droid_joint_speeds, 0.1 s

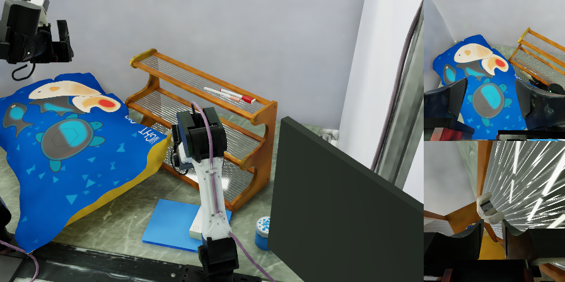R joints 27 118 55 28 18 106, 469 -84 47, 84 9 -53, -54 1 -84, 33. L joints -41 76 110 -59 -44 -21, 296 199 456, 95 10 -30, 13 -99 5, 87. Camera -710 -437 1030, 77 17 -61, 21 -98 0

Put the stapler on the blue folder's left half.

[-0.01, 0.08, 0.01, 0.08, -0.01, -0.01, 0.63, 0.00, 0.00, 0.00, 0.00, 0.00, 0.00, 0.00]
